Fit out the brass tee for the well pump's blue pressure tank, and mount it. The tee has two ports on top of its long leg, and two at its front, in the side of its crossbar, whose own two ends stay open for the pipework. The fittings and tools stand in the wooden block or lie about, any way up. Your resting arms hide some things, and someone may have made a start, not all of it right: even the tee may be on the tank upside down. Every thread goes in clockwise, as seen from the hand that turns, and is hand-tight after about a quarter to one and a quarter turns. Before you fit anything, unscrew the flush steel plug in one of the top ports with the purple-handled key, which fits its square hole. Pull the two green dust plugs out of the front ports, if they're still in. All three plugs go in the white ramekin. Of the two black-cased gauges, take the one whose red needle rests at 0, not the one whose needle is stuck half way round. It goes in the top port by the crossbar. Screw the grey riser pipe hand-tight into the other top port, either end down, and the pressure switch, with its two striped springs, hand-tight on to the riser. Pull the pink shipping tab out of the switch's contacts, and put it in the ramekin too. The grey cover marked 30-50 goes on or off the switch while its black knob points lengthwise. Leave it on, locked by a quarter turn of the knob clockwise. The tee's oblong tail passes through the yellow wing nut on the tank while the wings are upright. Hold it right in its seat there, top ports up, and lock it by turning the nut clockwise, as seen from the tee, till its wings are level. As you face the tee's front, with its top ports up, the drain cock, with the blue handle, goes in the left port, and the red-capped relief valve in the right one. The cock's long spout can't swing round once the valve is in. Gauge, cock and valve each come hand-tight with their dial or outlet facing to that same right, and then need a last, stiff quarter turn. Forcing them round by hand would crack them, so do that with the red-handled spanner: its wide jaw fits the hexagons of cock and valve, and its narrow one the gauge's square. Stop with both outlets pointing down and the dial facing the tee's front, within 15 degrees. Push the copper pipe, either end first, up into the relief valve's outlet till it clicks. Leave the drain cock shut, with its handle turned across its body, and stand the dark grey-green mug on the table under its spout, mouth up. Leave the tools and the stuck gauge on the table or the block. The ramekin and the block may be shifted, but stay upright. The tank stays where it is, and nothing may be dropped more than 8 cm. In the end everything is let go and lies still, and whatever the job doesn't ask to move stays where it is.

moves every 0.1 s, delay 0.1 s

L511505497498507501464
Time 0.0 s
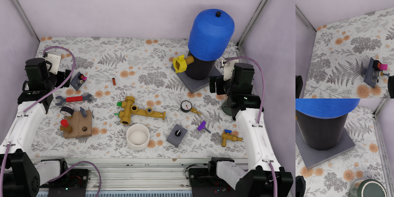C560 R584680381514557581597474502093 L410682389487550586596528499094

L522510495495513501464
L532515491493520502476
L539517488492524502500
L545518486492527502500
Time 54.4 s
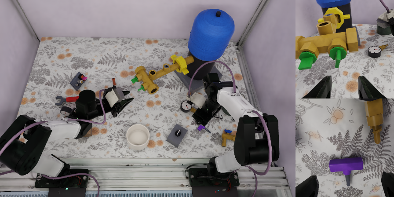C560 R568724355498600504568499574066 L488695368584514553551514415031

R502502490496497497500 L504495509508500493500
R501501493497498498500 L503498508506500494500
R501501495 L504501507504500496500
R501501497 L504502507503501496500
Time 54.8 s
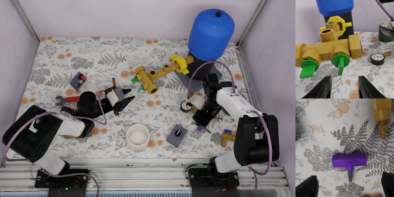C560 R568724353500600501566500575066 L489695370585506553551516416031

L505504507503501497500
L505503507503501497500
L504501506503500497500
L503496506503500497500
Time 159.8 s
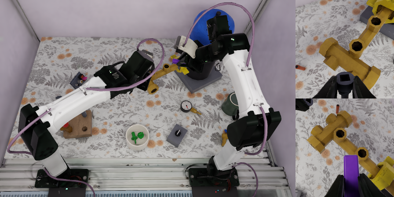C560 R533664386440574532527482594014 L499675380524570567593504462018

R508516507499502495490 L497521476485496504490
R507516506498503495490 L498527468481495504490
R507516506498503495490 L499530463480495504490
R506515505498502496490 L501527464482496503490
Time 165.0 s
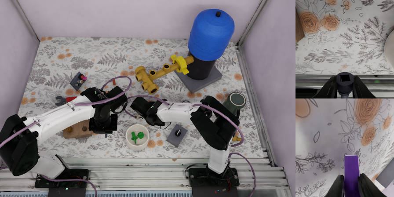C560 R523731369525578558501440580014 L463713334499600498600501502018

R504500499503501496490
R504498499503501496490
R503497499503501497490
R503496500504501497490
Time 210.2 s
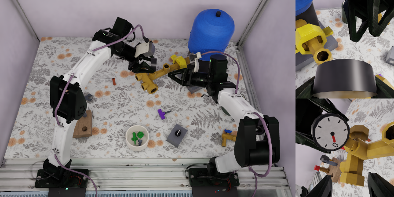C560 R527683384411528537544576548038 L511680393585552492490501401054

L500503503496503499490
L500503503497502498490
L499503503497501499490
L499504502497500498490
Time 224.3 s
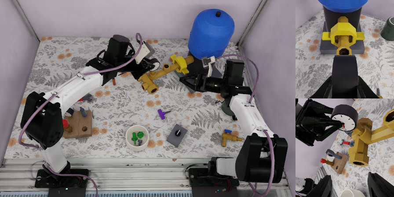C560 R537677374411527536543576549038 L509676393579548538545497411022

L498518478496535506490
L496519477494534506490
L493520476493534506490
L494516481494531505490
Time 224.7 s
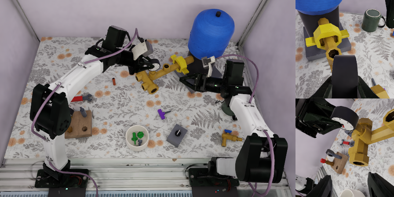C560 R537677374411527536543576549038 L510676393586548515518498402022

L495513484495528504490
L495513485496521504490
L495512488498514504490
L495511491499509504490
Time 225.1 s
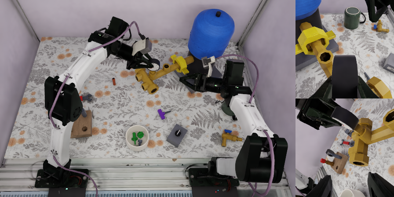C560 R537677374411527537543576549038 L510676393588547494494497400022

L497510495500506504490
L498508499500505504490
L499507501501505503490
L499507503502504503490
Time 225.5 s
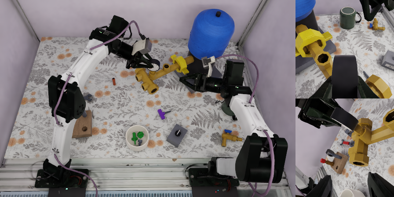C560 R537677374411527537543576549038 L510676393588547489489498401022

L498507502503504502490
L499507501503503502490
L499507501504502503490
L499507501503501503490
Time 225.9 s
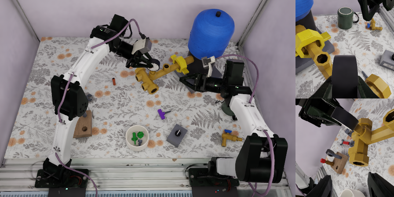C560 R537677374411527537543576549038 L510677394587547487487497401022

L499507502503501503490
L499507502503501503490
L499507502503501503490
L499507502503500503490
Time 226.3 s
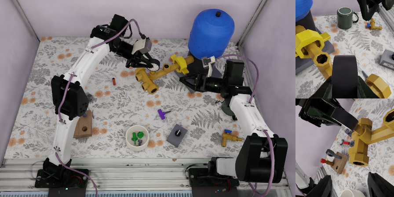C560 R537677374411527537543576549038 L510677393587547486486497401022

L499506502502500502490
L499506502
L499506502
L499506502
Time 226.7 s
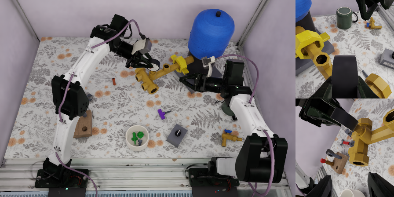C560 R537677374411527537543576549038 L510677393587547486485499401022

L499506502
L500503501
L500500500500500500490
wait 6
L500500500500499500523
L500500500500499500523
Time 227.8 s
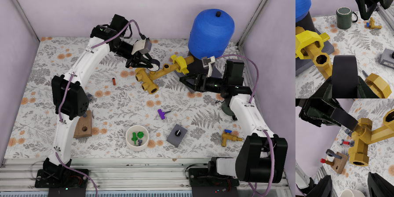C560 R537677374411527537543576549038 L510676393587547486484499401022

L500500500500499500522
L501492498
L502483497502501495500
L502482496502502495500
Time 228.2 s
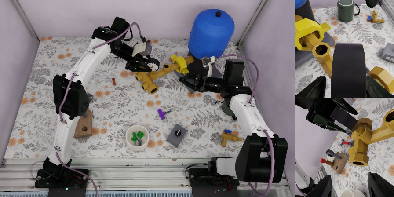C560 R537677374411527537543576549038 L509681394585551487486497401043

L502483495501502496500
L496482492499502497500
L490482489497503498500
L485480493498502498500
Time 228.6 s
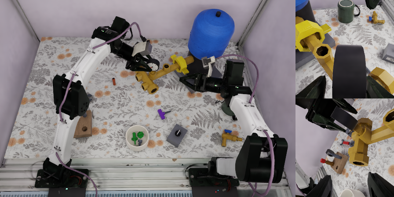C560 R537677374411527537543576549038 L509680394585550487486498401043

L482480497499501497500
L483482509503499497532
L483484519505496496532
L489482524507492496522
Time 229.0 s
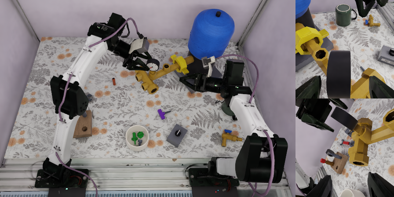C560 R537677374411527537543576549038 L506674394586549487485500401064

L494486525507489496500
L499491516503484498500
L499486507503480499500
L498479500504475499500
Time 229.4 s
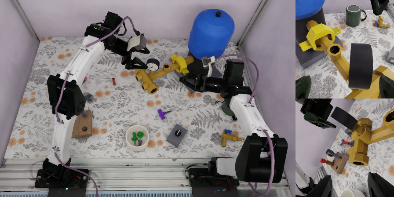C560 R537677374411527537543576549038 L504677398588548494494498400075

L498473501506472499500
L502477501506470499500
L503483505504468499500
L501490508503467499500
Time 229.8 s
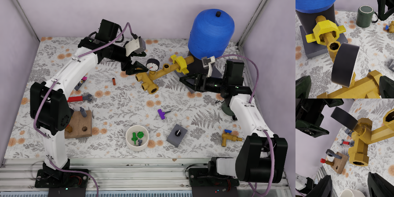C560 R537677374411527537543576549038 L503674393586549513516498401075

L499492510502465500500
L497490511503465500500
L496488510504465499500
L495487509505465499500
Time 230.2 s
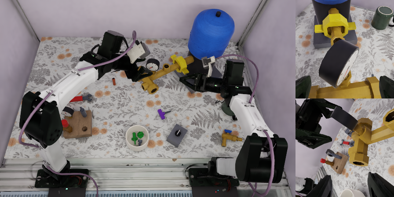C560 R537677374411527537543576549038 L505676390578553533541496409075

L493487509505464499500
L493487509505464499500
L491487509505464499500
L489488508504463499500
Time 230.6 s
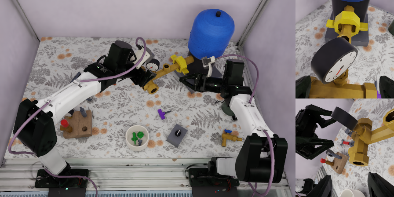C560 R537677374411527537543576549038 L506677387566555551563497422075

L488489508504463499500
L487489506504463500500
L486490504504463500500
L485491503504464501500
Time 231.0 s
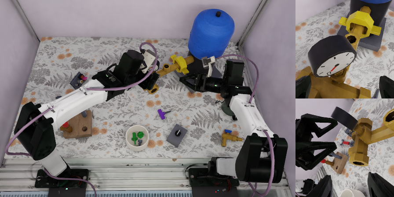C560 R537677374411527537543576549038 L507677385550556566581499441075

L486490503504464501500
L489487505505467501500
L493488507505470501500
L492493507505475502500
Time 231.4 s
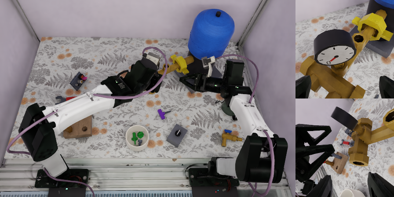C560 R537677374411527537543576549038 L508675382532556577592500462075

L492495507504481502500
L493494507505485501500
L497491507505487500500
L501489507506489500500
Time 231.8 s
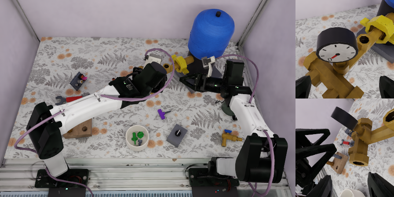C560 R537677374411527537543576549038 L508676382521556580597500474075

L501490507505491500500
L498492507505492501500
L495493508504492501500
L495493508504493502500
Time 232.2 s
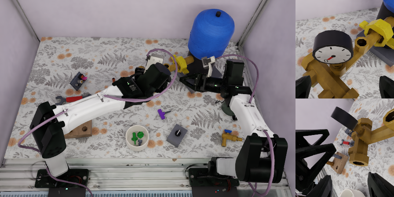C560 R537677374411527537543576549038 L510675381520555581597500477075

L495493508504493502500
L495493507504494502500
L495495506504495501500
L496496504503496501500
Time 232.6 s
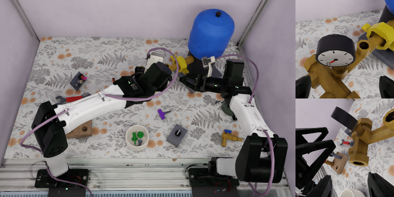C560 R537677374411527537543576549038 L509674382517554583598500480075

L497497503502497501500
L499498502
hold
hold
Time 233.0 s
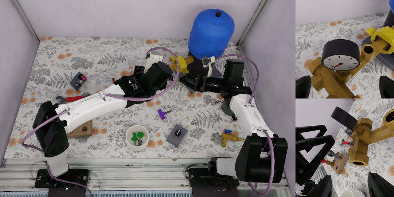C560 R537677374411527537543576549038 L508673383514552585599502483075

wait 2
L500500502499502497500
L500499505499502494500
L498500508499502493500
L498501509499503493500
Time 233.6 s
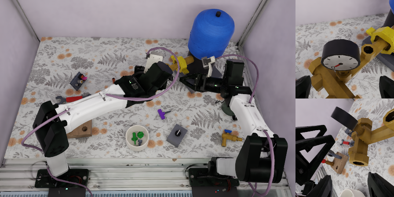C560 R537677374411527537543576549038 L509673383514552584598501483075

L497504512499502494500
L498506514499502496500
L500508515499502497500
L502511515499502498500
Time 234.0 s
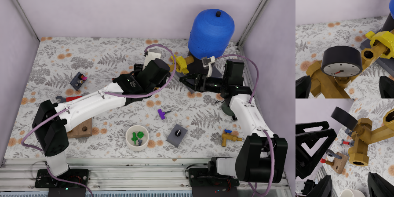C560 R537677374411527537543576549038 L508673386516551584598497483075

L503513514
L503513514
L503510513
L503507513
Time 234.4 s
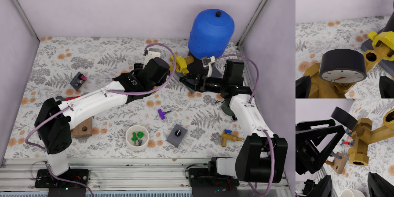C560 R537677374411527537543576549038 L508676389516552584599496483075

L503506513
L503506512
L503505512
L502503510
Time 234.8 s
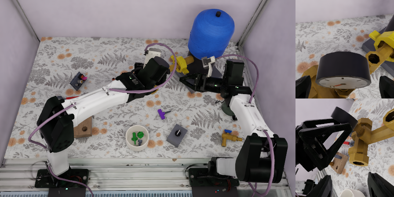C560 R537677374411527537543576549038 L509678391516552584599497483075

L502501508
L502499507
L502499506
L501500506
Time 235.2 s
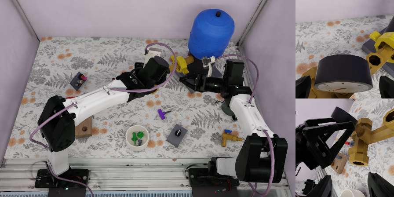C560 R537677374411527537543576549038 L509679392516552584599496483075

L501500506
L501500505
L501501503
L501502500499501500460
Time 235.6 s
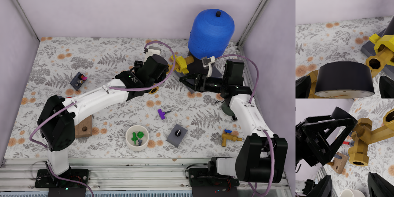C560 R537677374411527537543576549038 L509678394518551584598495482075

L501503499499500501460
L500503499499500501460
L499503499499499501460
L499503499499499501460
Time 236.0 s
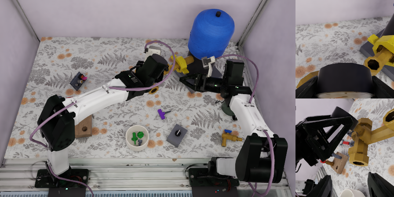C560 R537677374411527537543576549038 L509678394519551584598495481054

L499502499499499501460
L499502499
L499502499
L499502499
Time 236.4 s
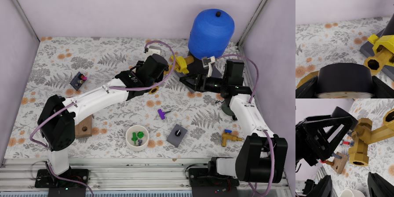C560 R537677374411527537543576549038 L509678394519552584598495481054

L499502499
L499502499
L499502499
L499502499
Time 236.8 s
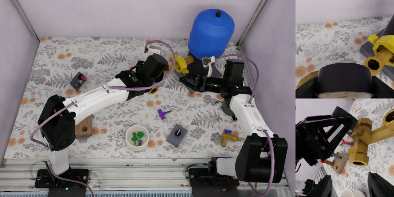C560 R537677374411527537543576549038 L509678394518552584598495482054

L499502499
L499502500
L498502500
L498502500
L499502500
L499502500
L504501500501503500490
L510500499501507499490
L513500498501514499490
L515499497502521499490
L511501497502525500490
L508503496501529500490
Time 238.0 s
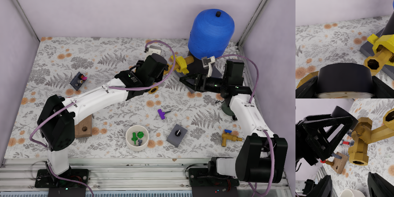C560 R537677374411527537543576549038 L509678394521551583597496478054

L508504496501529500490
L508504495501527500490
L508504495501525501490
L507504494502524501490
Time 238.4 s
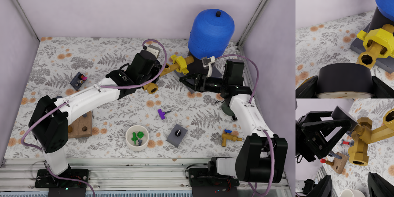C560 R537677374411527537543576549038 L510678394537551577591495459054

L507505494502523501490
L507505493502523501490
L507505493502523501490
L507506492502523501490
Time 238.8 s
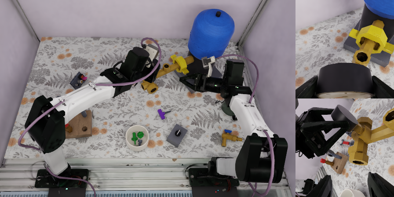C560 R537677374411527537543576549038 L510678395548551571584495447054

L507506491502523501490
L506507491502523501490
L506507491502523501490
L506507490502523501490
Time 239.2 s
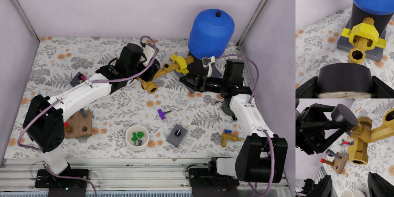C560 R537677374411527537543576549038 L510678395558551563576494435054

L505508490502523501490
L505508490502523501490
L505508490502523501490
L504508491502522502490
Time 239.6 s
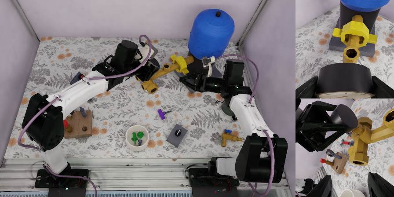C560 R537677374411527537543576549038 L510678394567550554565494424054

L504507491502522502490
L503508491501521502490
L503508491501521502490
L502508491501521502490
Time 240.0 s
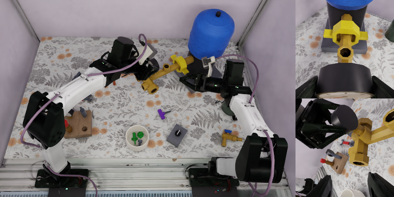C560 R537677374411527537543576549038 L511678394575550544553495415054

L502509491501521502490
L502509490501521502490
L501509490501521502490
L501510490501521502490
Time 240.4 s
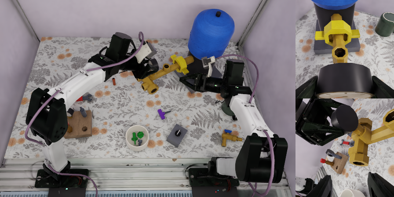C560 R537677374411527537543576549038 L511678394580550532540495408054

L500510490500520502490
L500510490500520502490
L499510489500520502490
L499511489500520501490
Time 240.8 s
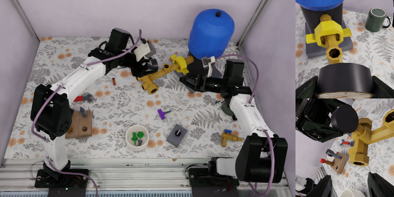C560 R537677374411527537543576549038 L511678393584550520525496403054

L498511488499519501490
L497511488499519501490
L495514482495520502490
L492517475493522503490
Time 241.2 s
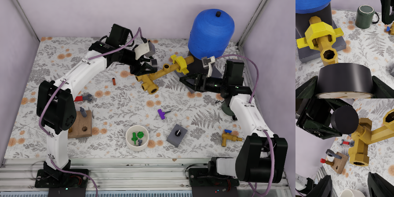C560 R537677374411527537543576549038 L511678393586550508511497401054

L492517475493518504490
L494513481494518502490
L495510488494519502490
L496509491495517501490
